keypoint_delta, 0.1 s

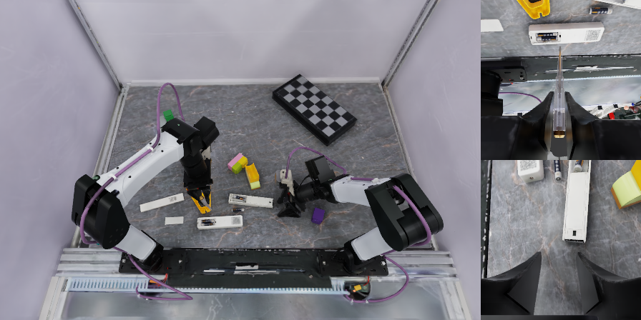R 106 926 336, -84 53 -7, 5 19 98, 46. L -125 791 316, 13 98 -16, 99 -12 7, 13. Camera 953, -2 87 49, 100 3 0

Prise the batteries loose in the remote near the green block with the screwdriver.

R467459505491493518485469511 L478514499488497478514494481
